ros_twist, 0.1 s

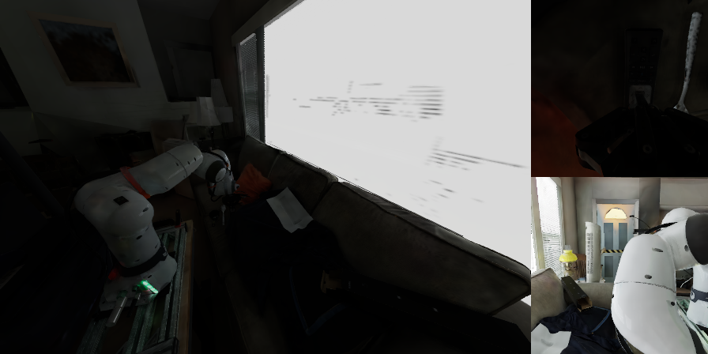R 367 568 -37, 4 4 -100, -99 12 -3, 0. Camera 270 -455 794, 31 82 -48, 93 -36 0

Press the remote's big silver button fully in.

twist: {linear: {x: -0.066, y: -0.003, z: 0.195}, angular: {x: 0.00, y: 0.06, z: -0.03}}
gripper: {position: 0.040}
